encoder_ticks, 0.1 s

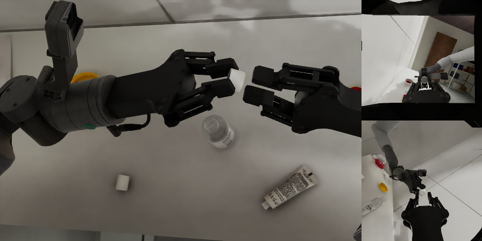R joints 19 63 -63 -89 -52 -56 -60, 311 -122 193, 18 92 35, 30 -39 87, 28. L joints -14 35 47 -101 -62 2 -44, 318 -88 202, 9 -97 24, -91 1 42, 20. Camera 160 -194 701, 21 28 -94, 7 -96 -27
2266,2765,1337,1038,1460,1408,1366,28,1891,2442,2584,897,1344,2075,1546,20

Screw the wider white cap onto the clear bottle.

2258,2737,1335,1047,1465,1425,1355,28,1891,2442,2584,897,1345,2075,1546,0
